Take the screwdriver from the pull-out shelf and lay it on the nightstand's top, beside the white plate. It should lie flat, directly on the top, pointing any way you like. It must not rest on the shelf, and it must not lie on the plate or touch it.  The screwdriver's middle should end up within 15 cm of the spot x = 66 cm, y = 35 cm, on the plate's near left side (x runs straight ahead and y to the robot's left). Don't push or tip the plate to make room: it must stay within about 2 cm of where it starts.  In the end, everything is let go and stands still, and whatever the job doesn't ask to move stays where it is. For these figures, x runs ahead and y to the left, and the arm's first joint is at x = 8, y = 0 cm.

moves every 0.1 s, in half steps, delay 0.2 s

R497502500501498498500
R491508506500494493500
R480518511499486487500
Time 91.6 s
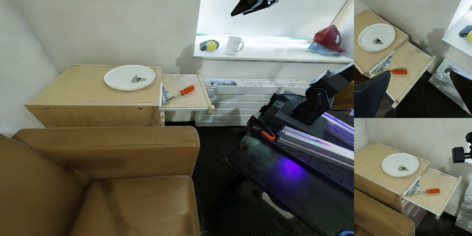C545 R558517400449569551572501570086

R471528516498478482500
R463538518499470477500
R455550522500464473500
R449558523498458472500
R445570525498452472500
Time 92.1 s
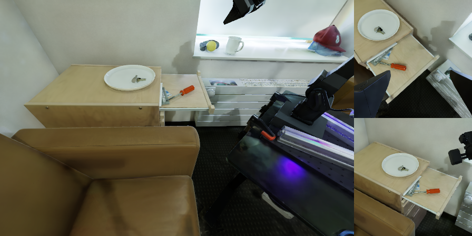C545 R550525404451577540555492583086

R445578525497448473500
R445588522496446475500
R446596521495444477500
R450604516493442478500
R455608512491442481500
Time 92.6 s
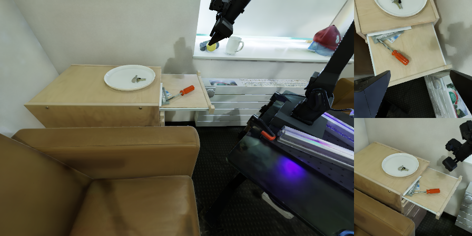C545 R537546410457589515511488599086

R461608507490442486500
R466608503491446491500
R471606496489450495500
R477600494490454497500
R481590492491458499500
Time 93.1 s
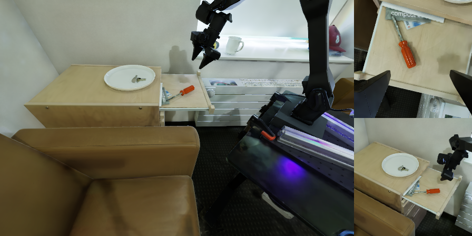C545 R527573411465593487462498593086

R487576491492464501500
R491562491493472503500
R494546491494480501500
R498528496497490500500
R498510499
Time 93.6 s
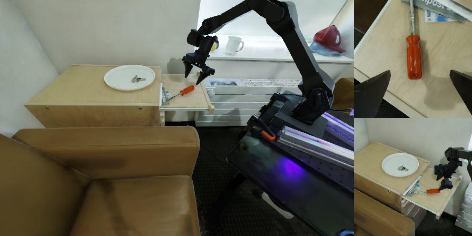C545 R525592408470591471438504578086

hold
hold
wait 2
R497508493
R495518487
R492524484498498499490
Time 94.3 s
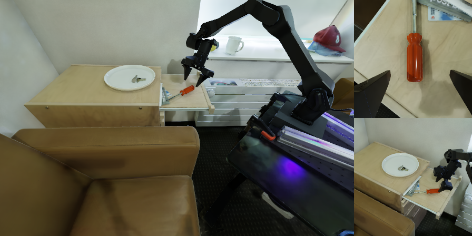C545 R525593408470591470437505577086

R492524487500498500490
R494518488
R495520489500500500491
R491522491500500500486
R493518493
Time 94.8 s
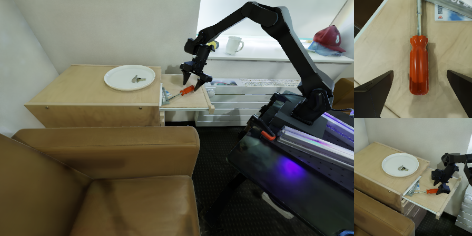C545 R523598404470590470436505577066

R496514495
R496510495500500500494
R498508499498500499460
R500502500498500499460
R500500500500500500460
